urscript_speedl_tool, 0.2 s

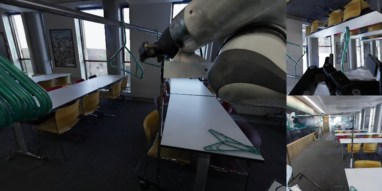R 25 29 491, -41 38 83, -90 -4 -43, 62. Camera 749, 0 30 95, 100 -1 0

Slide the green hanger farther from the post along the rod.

speedl(in_tool([0.000, 0.000, 0.000, 0.00, 0.00, 0.00]), a=5)
rq_move(74)
